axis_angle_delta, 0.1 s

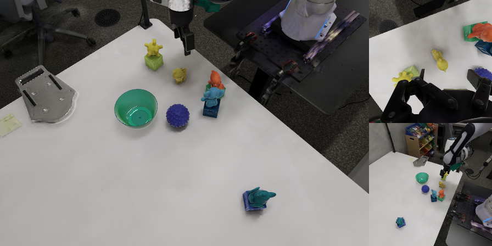R 390 -225 178, 1 4 -100, 35 94 4, 87. Camera 805 234 826, -30 -33 -90, -73 69 -1

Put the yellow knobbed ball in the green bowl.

position: 1.3 -2.6 -0.7; rotation: -0.09 -0.04 -0.99 14.6; gripper: 8.7
